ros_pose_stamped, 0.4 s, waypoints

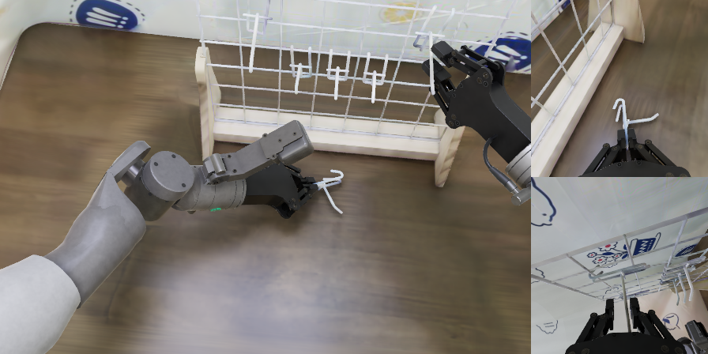R 573 -109 306, 75 66 0, -16 18 -97, 20. L 532 10 36, 35 -74 -58, -91 -42 0, 4. Camera 131 36 905, 42 4 -90, 10 -100 0
right_pose: {position: {x: 0.5734, y: -0.1090, z: 0.3056}, orientation: {x: -0.604, y: 0.368, z: -0.210, w: 0.675}}
right_gripper: {position: 0.0195}
left_pose: {position: {x: 0.5319, y: 0.0103, z: 0.0358}, orientation: {x: 0.750, y: -0.476, z: 0.388, w: 0.246}}
left_gripper: {position: 0.0035}

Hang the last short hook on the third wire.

right_pose: {position: {x: 0.5336, y: -0.1346, z: 0.3013}, orientation: {x: -0.610, y: 0.361, z: -0.224, w: 0.669}}
right_gripper: {position: 0.0213}
left_pose: {position: {x: 0.5108, y: -0.0170, z: 0.1497}, orientation: {x: 0.665, y: -0.415, z: 0.524, w: 0.333}}
left_gripper: {position: 0.0000}
